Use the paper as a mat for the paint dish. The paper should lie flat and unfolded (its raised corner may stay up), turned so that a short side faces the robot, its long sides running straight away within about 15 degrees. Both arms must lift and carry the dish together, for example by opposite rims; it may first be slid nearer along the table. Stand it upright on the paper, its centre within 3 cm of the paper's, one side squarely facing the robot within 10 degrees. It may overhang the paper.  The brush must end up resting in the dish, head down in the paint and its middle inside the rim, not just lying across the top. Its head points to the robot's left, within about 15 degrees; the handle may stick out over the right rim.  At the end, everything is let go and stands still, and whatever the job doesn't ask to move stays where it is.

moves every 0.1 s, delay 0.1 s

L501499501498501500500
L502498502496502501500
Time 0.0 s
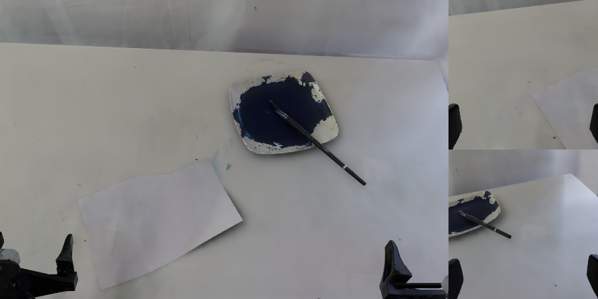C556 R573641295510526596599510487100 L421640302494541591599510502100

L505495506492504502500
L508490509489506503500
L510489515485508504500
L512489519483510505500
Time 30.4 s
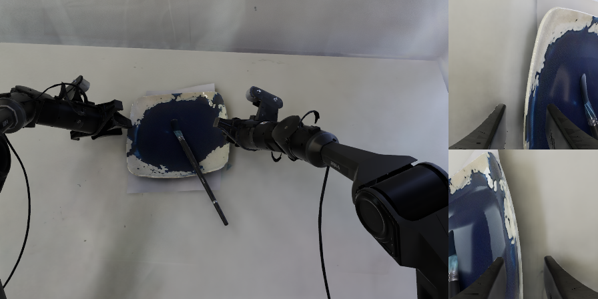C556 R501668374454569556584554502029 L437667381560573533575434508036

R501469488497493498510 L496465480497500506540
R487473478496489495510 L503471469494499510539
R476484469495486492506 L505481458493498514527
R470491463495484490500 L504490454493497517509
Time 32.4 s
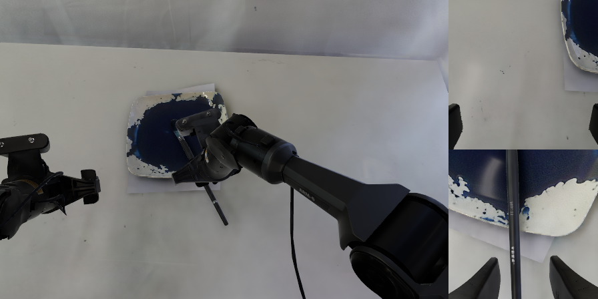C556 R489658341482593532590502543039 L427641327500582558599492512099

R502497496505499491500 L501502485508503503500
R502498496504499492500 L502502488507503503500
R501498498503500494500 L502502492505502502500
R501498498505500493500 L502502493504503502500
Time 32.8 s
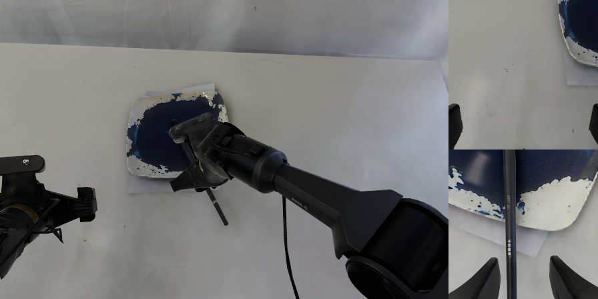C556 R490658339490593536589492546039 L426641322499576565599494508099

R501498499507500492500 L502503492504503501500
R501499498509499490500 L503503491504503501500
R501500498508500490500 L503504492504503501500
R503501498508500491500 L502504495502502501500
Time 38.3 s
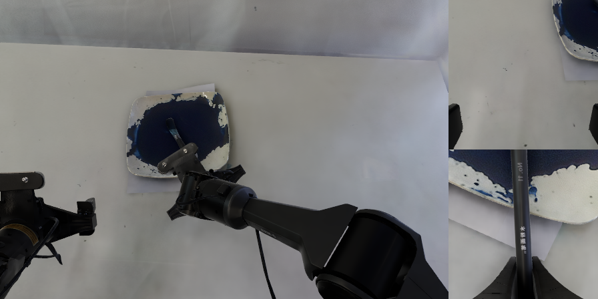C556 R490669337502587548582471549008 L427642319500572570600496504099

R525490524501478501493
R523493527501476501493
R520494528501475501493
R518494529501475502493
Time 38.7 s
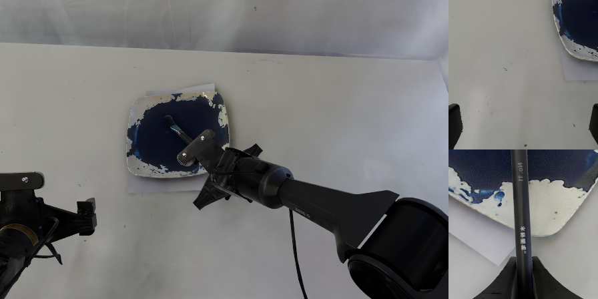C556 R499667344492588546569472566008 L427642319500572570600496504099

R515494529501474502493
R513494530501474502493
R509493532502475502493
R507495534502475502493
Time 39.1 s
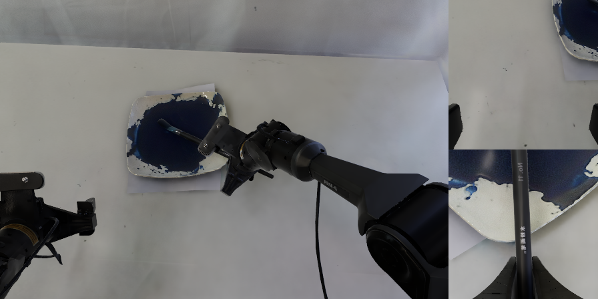C556 R506667353478589541548473584008 L427642319500572570600496504099

R506497533501475501493
R506499531500475501493
R503499530499475501493
R501499527499477501493
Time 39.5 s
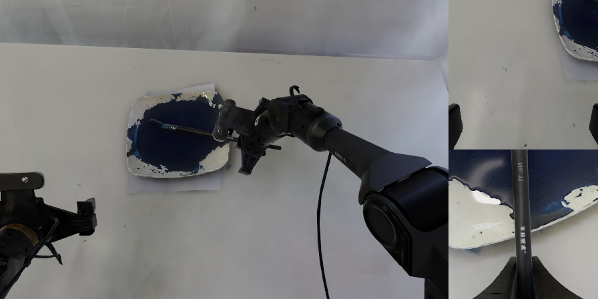C556 R508666365465588533523473594008 L427642319500572570600496504099

R500499518499483500493
R500501514499487500493
R499502512499489500493
R500502512499490501493
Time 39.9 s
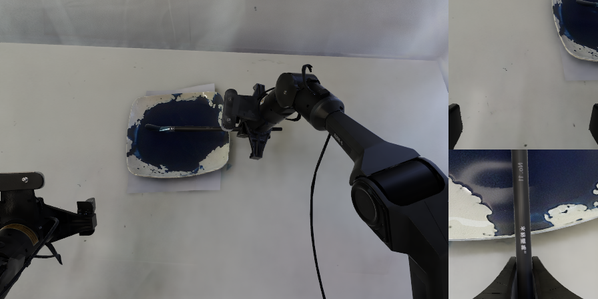C556 R509666373459588525504474596008 L427642319500572570600496504099

R501502507499493501493
R501503504499496501493
R501505502
R500507502
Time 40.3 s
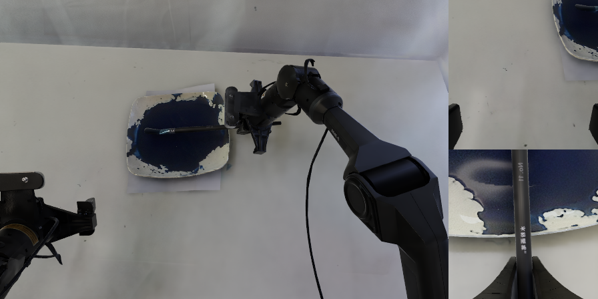C556 R509668375457588521496474597008 L427642319500572570600496504099

R501505502
R501505503
R501505503
R501502504501500501518
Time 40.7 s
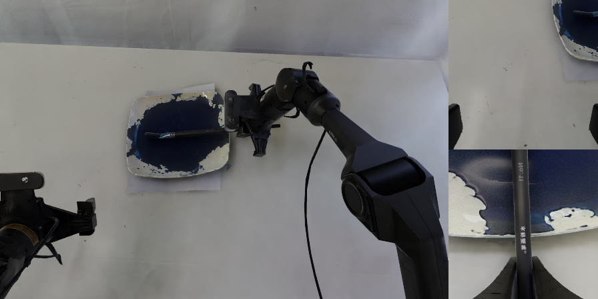C556 R509670375457588520495476597008 L427642319500572570600496504099

R501501504501501501518
R502500503501501501528
R502499503501501501516
R501499503500501501508
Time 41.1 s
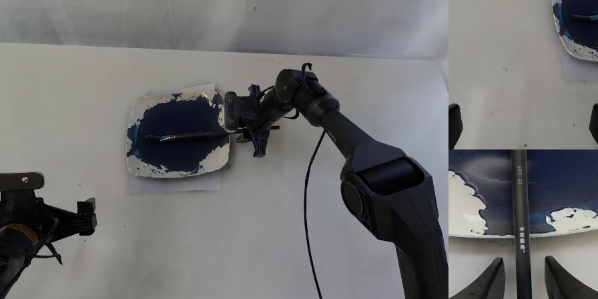C556 R509671375457588520494475597034 L427642319500572570600496504099

R502499503
R501499502
hold
hold
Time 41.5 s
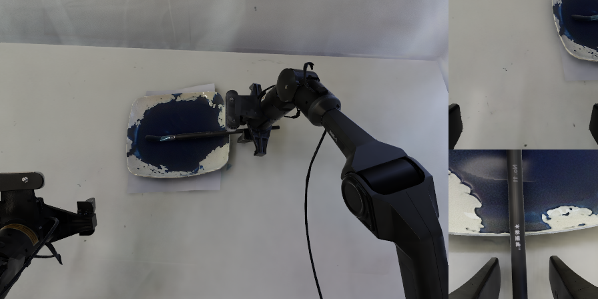C556 R509671376457588520495475597038 L427642319500572570600496504099

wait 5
R500496500
R500492500
R501482499500501500540
R503474498500502501540
R510463495500506502540
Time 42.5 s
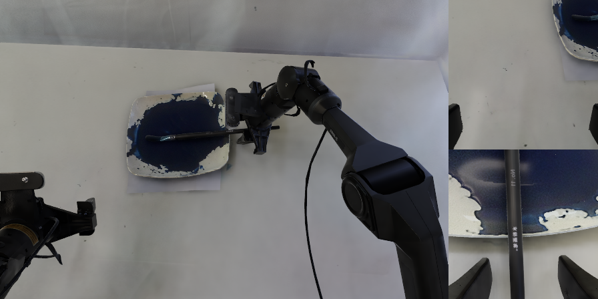C556 R509669376456588520495475597062 L427642319500572570600496504099

R516455493501509503527
R526454487501514504515
R532459481501518506505
R533466478501520507500
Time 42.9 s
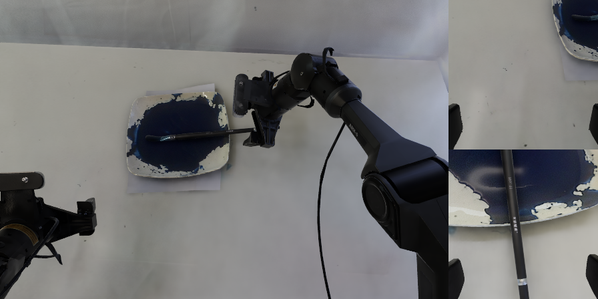C556 R514656372456586524505475597098 L427642319500572570600496504099

R532471478502520507500
R526478482502516505500
R525482479502515505500
R526485477502515505500
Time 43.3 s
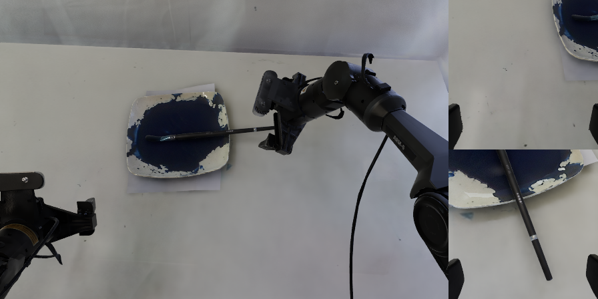C556 R523648364457583534526475593098 L427642319500572570600496504099

R526487476502515505500
R518490485502511503500
R515492487502509503500
R514494487502508503500
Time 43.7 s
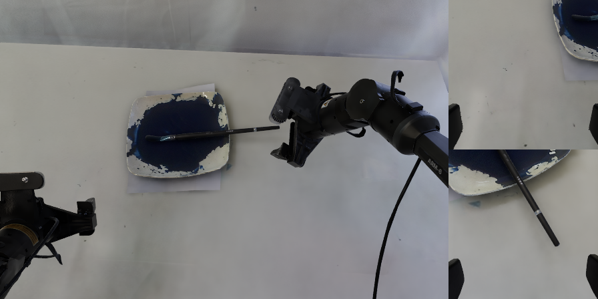C556 R529644356458581540539476589098 L427642319500572570600496504099

R514495486502508502500
R512495489502507502500
R510495491501506502500
R509496493501505501500
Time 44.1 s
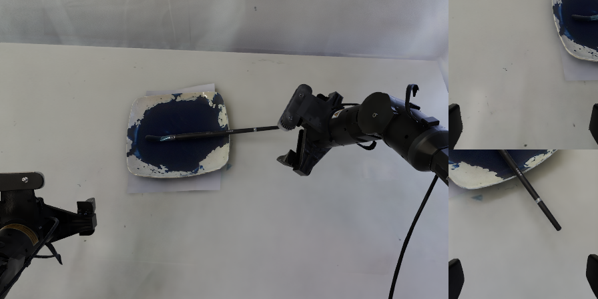C556 R532643351460580544546476586098 L427642319500572570600496504099

R508496493501505501500
R508497494501505501500
R508497494502504501500
R509497494502504501500
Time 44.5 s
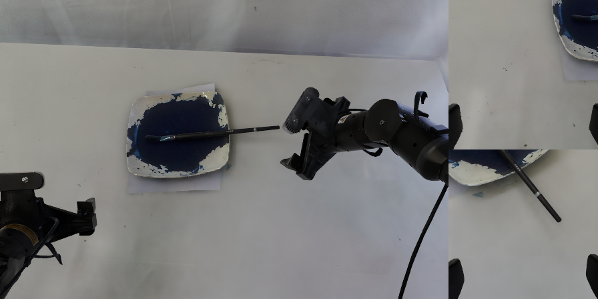C556 R534643349461580546549477584098 L427642319500572570600496504099

R506497496501503501500
R504497498
R502498499
R502498499
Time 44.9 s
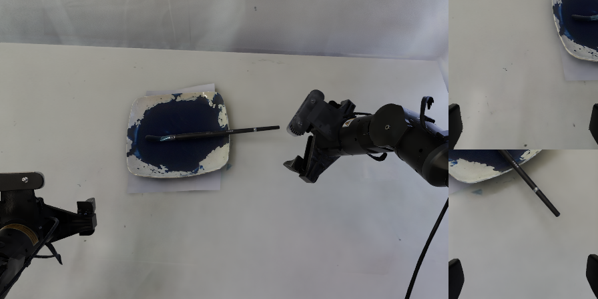C556 R535643348461579547551477583098 L427642319500572570600496504099

R502498499
R502498499
R502499499
R501499500
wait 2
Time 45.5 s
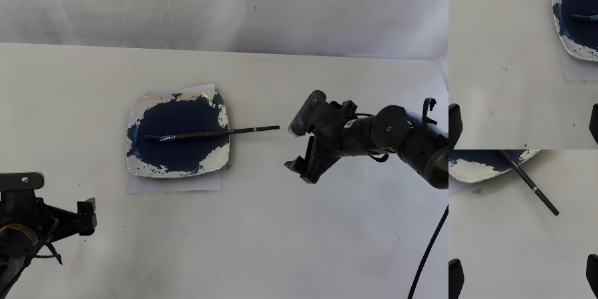C556 R536642347461579547552476582098 L427642319500572570600496504099

hold
hold
hold
hold
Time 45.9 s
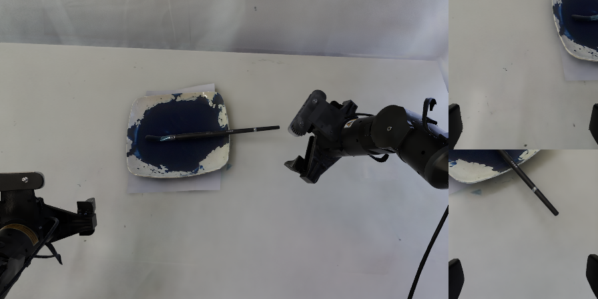C556 R536642348461579548552476582098 L427642319500572570600496504099

hold
hold
hold
hold
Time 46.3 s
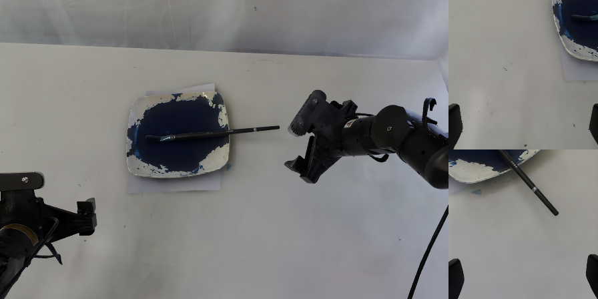C556 R536642348461579548552476582098 L427642319500572570600496504099

hold
hold
hold
hold
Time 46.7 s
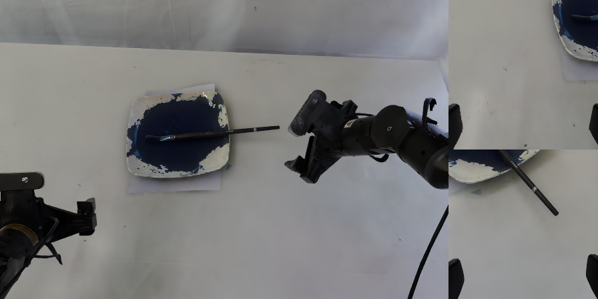C556 R536642348461579548552476582098 L427642319500572570600496504099

done
